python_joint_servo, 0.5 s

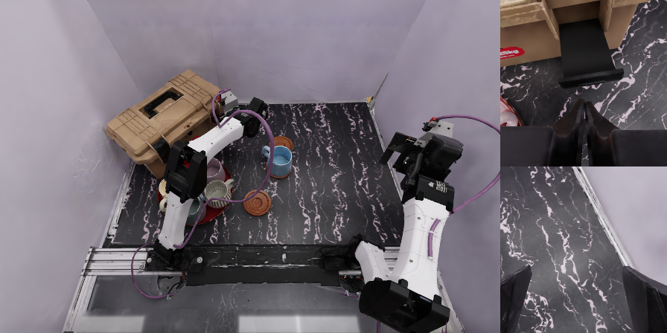R joints -27 50 53 -31 -1 0, 256 -435 252, 79 -39 -47, -45 -89 0, 91. L joints -33 128 110 -45 -58 -56, 488 133 138, 67 57 -47, 63 -77 -4, 0. Camera -125 23 852, 51 2 -86, 0 -100 -3
right.servo_j([-0.469, 0.868, 0.924, -0.549, -0.010, 0.001])
right.gripper.move(0.091)
left.servo_j([-0.585, 2.225, 1.925, -0.784, -1.011, -0.972])
left.gripper.move(0.000)

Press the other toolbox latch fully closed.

right.servo_j([-0.465, 0.866, 0.931, -0.557, -0.002, 0.005])
left.servo_j([-0.518, 2.209, 2.084, -0.855, -0.955, -0.855])
